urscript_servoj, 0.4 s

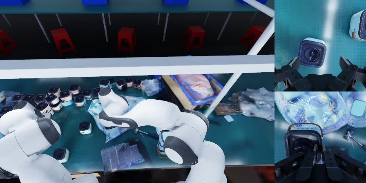R joints 30 19 17 -106 -9 122 -5, 436 140 219, 0 -5 -100, 21 -98 5, 9. L joints 21 12 18 -129 -6 141 81, 415 642 140, 0 0 -100, -99 -14 0, 85. Camera -61 11 1114, 65 -4 -76, -5 -100 1
servoj([0.5320, 0.3354, 0.2983, -1.8459, -0.1588, 2.1225, -0.0942]) # right
rq_move(228) # right
servoj([0.3729, 0.2147, 0.3170, -2.2588, -0.1027, 2.4615, 1.4095]) # left
rq_move(0) # left

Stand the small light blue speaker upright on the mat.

servoj([0.2834, 0.1863, 0.1665, -2.0592, -0.1326, 2.2259, -0.1295]) # right
rq_move(255) # right
